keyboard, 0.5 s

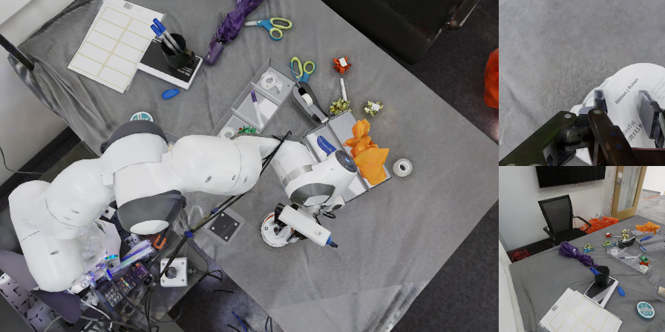R 107 1253 88, -37 81 -45, -84 -8 54, 33. Camera 1351, 0 97 23, 100 0 0

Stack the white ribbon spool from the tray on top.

> x33
